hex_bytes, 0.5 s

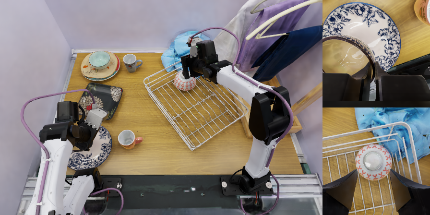R 136 713 608, -30 63 72, 92 -1 39, 62. L -283 745 260, 11 93 35, 88 8 -47, 7. Camera 853, 0 87 49, 100 0 0

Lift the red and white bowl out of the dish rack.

8008008008008008004A37C580789082C7E8816FFF
